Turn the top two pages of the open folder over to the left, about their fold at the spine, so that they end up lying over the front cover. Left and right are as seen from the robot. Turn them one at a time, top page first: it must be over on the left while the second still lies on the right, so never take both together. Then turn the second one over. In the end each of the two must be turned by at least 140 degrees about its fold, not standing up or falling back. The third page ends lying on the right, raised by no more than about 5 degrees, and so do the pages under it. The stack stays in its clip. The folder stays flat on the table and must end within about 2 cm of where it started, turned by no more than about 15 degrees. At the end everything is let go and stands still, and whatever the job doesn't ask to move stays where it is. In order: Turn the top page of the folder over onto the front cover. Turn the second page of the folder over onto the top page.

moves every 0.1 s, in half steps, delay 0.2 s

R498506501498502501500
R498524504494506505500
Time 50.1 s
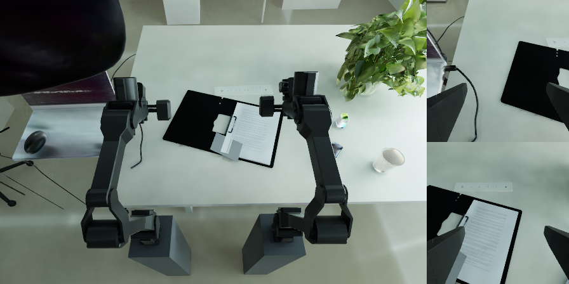C556 R558649389500563578600499501086 L441651387498564577600501502087

R495550507486514512500
R494574508480522517500
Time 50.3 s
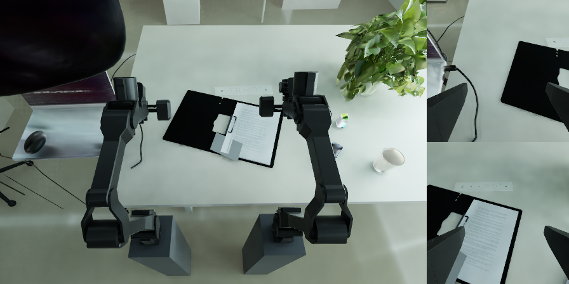C556 R557650389500564577600499501086 L441651387498564577600501502086

R491590505477528519500
R490604501473532520500
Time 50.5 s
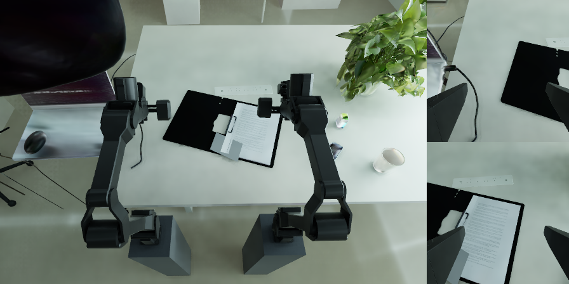C556 R557656390501568573600504496086 L441651387498564577600501502086

R489614493471536519500
R488616486472538516500
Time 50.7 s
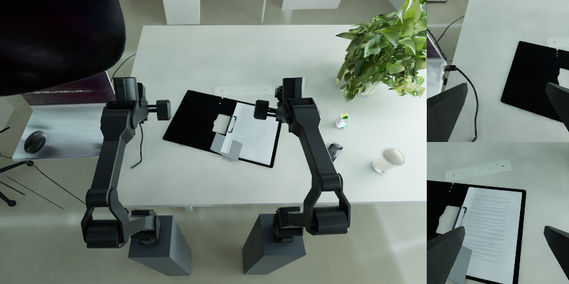C556 R556665390503574567598509485086 L441651387498564577600501502086

R489614478473540512500
R494610471474542509500
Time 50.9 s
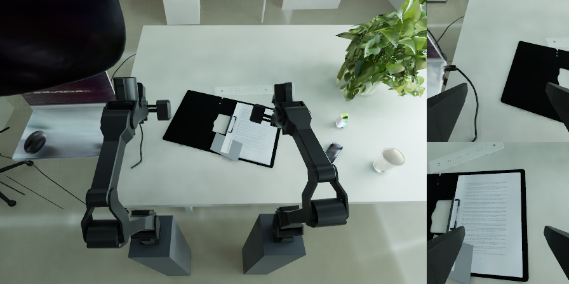C556 R554677389506581559595513471086 L441651387498564577600501502086

R494598468478538505500
R499584467481534503500
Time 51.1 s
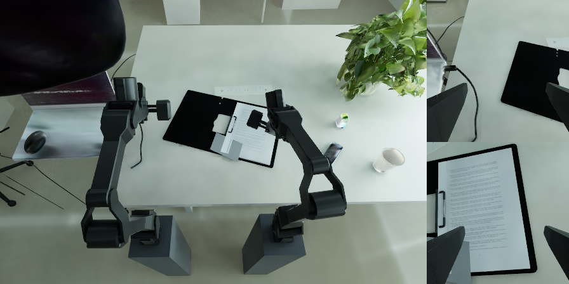C556 R553688386511586549589513457086 L441651387498564577600501502086

R500568469486528502500
R499548474492522499500
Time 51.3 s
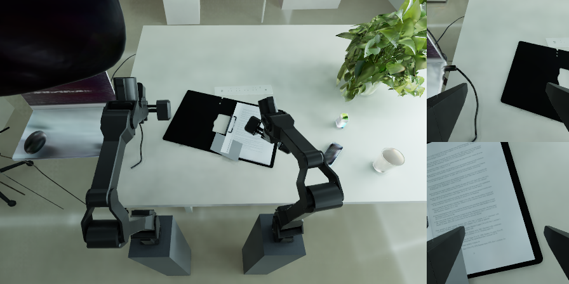C556 R553696384514589543584512447086 L441651387498564577600501502086

R500528484496512498500
R500510494
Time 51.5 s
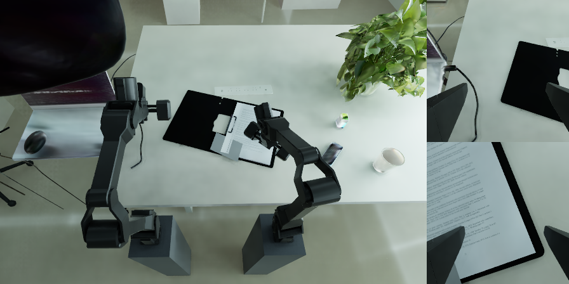C556 R553704380519592535577508437086 L441651387498564577600501502086

hold
hold
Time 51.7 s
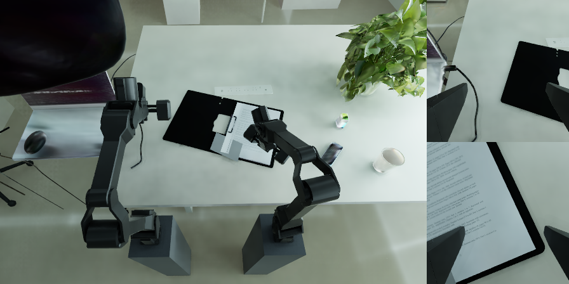C556 R553706379520592533575507434086 L441651387498564577600501502086

hold
hold
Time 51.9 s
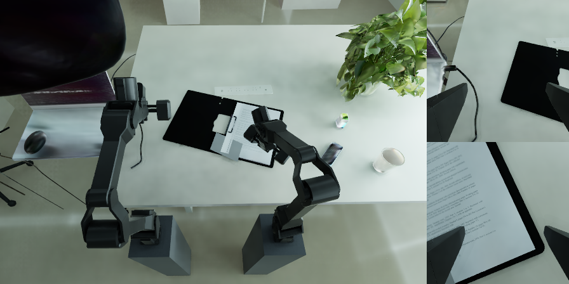C556 R553706378521592533575507434086 L441651387498564577600501502086

R500512500
R498522501
R497532497
R499530498
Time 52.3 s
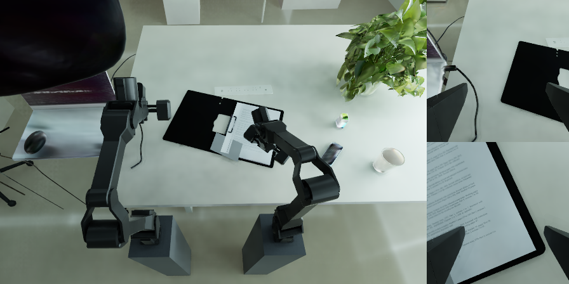C556 R553707378521592533575507434086 L441651387498564577600501502086

R497526500
R497524500
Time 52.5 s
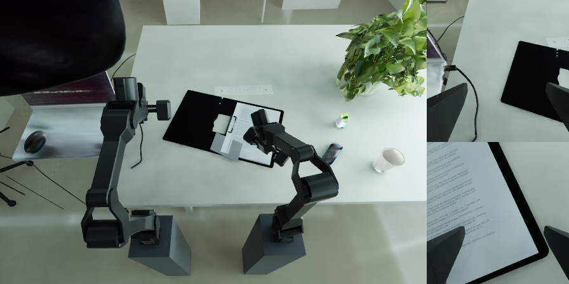C556 R553711378521592533575507434086 L441651387498564577600501502086

R497518500
R496512501
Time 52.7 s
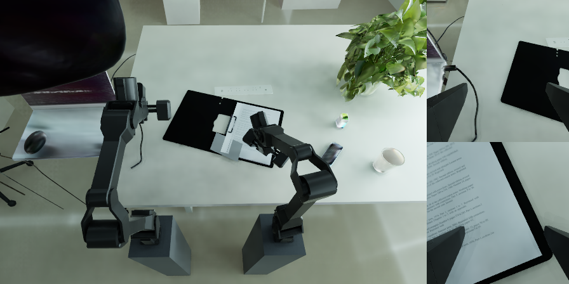C556 R552713378521592533575507434086 L441651387498564577600501502086

R496508501
R496504501
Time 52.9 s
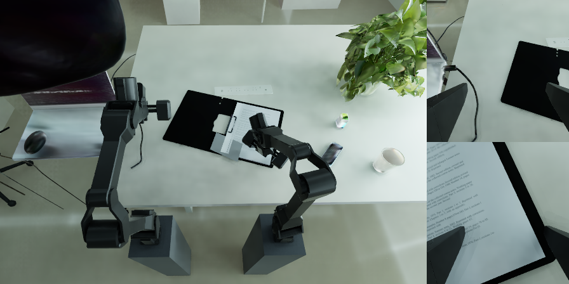C556 R552715378521592533575507434086 L441651387498564577600501502086

R494502502
R494502502
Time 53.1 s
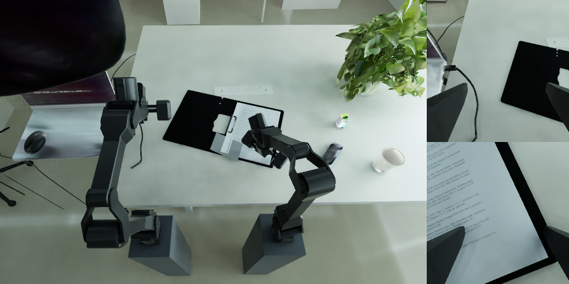C556 R552716378521592533575507434086 L441651387498564577600501502086

R493500504
R493498504
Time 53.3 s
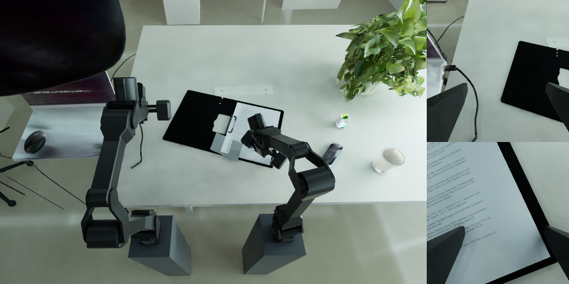C556 R551716379521592533575507434086 L441651387498564577600501502086

R494496502
R497494503
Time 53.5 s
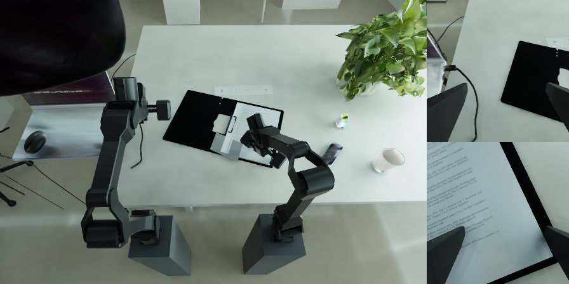C556 R550716379521592533575507434086 L441651387498564577600501502086

R496492501
R494488502
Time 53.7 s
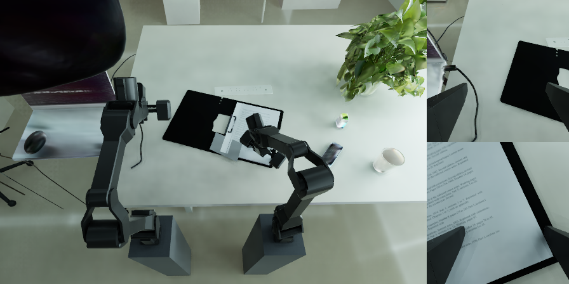C556 R550716379521592533575506434086 L441651387498564577600501502086

R493484504
R493482504
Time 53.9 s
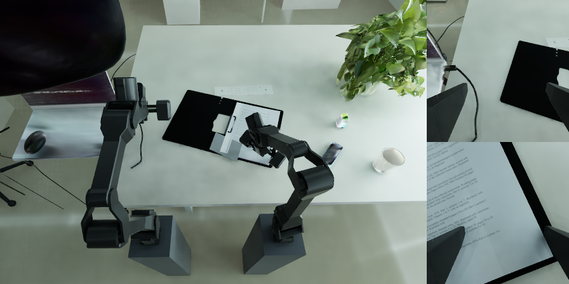C556 R550715379521592533575506434086 L441651387498564577600501502086

R493478504
R491476505
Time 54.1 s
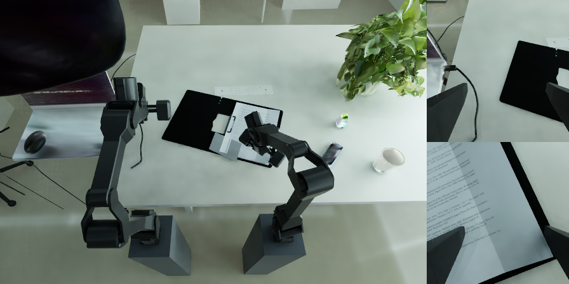C556 R549713379521592533575506434086 L441651387498564577600501502086

R488474505
R487474506
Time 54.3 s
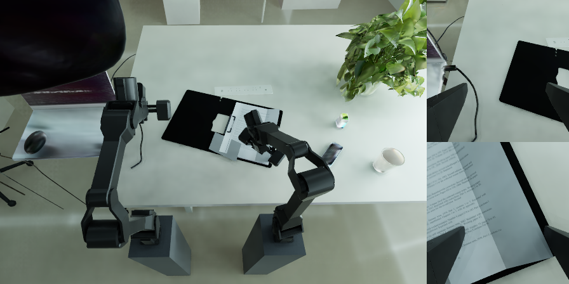C556 R548711379521592533575506434086 L441651387498564577600501502086

R484478506
R484478506
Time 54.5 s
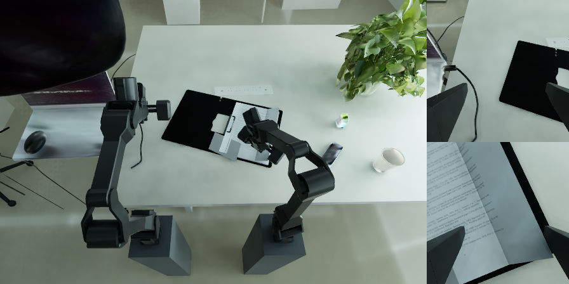C556 R547709380521592533575506434086 L441651387498564577600501502086

R485484504
R488488505
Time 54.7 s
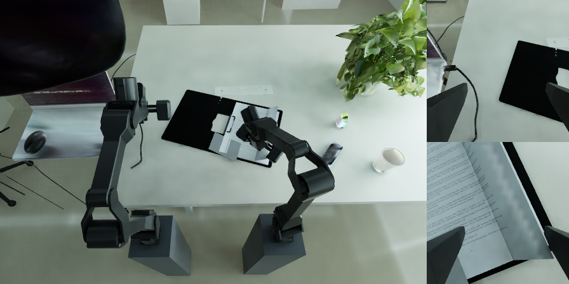C556 R546707381521592533575507434086 L441651387498564577600501502086

R491492505
R493494504
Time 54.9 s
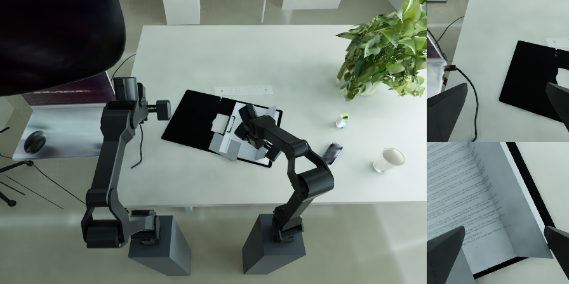C556 R544705381521592533575507434086 L441651387498564577600501502086

R491496502
R496500501
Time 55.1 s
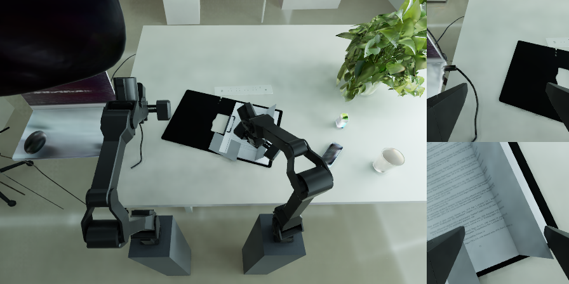C556 R543704381521592533575507434086 L441651387498564577600501502086

hold
hold
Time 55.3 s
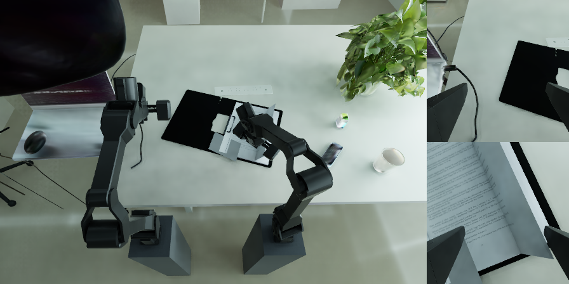C556 R542704382521592533575507434086 L441651387498564577600501502086

hold
hold
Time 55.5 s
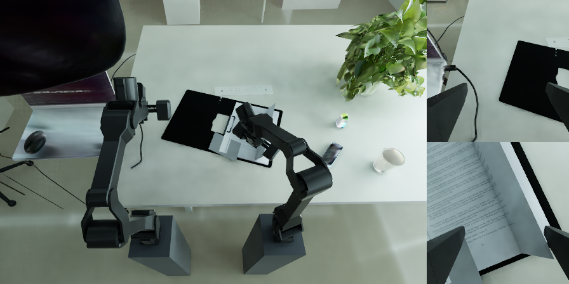C556 R542704382521592533575507434086 L441651387498564577600501502086

R498500501
R496502501
R496502498503496503500
R495504497504492505500
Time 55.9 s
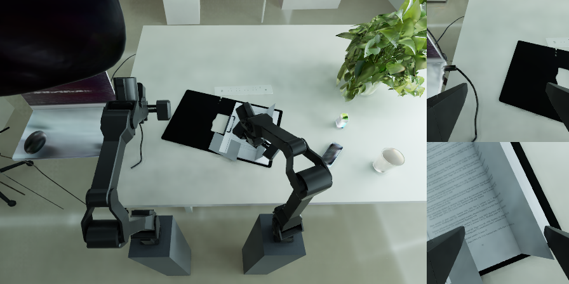C556 R542704382521592533575506434086 L441651387498564577600501502086

R495502494506484508500
R494500492511476509500
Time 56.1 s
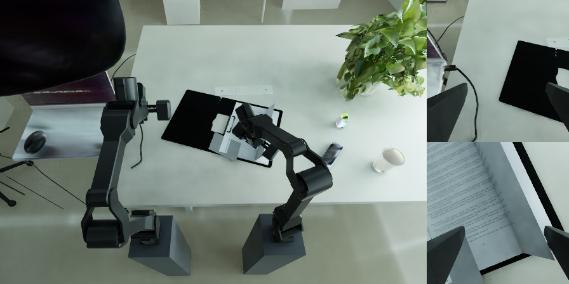C556 R542705382520592534576508435086 L441651387498564577600501502086

R494498492512472511500
R494498492510472512500
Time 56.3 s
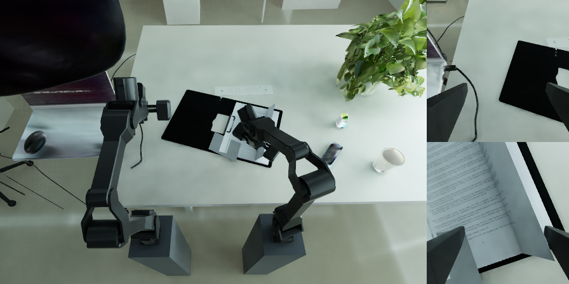C556 R542705381515591538579512440086 L441651387498564577600501502086

R498500488510474512487
R503502485510474512487
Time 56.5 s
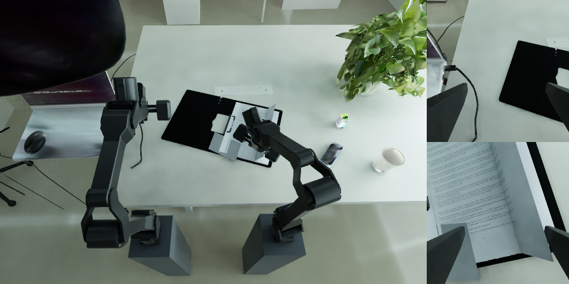C556 R541704380508590543584517448086 L441651387498564577600501502086

R508504485511474509481
R510506487509472511489
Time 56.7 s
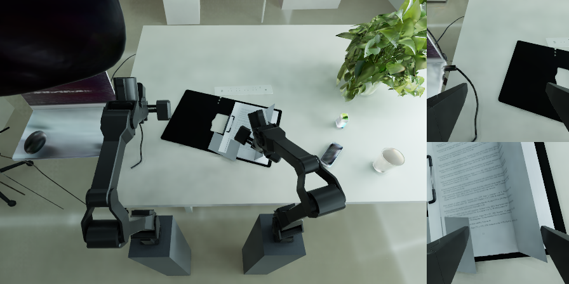C556 R541704379500588547587523457073 L441651387498564577600501502086

R514506491506482508474
R515506493503494503490
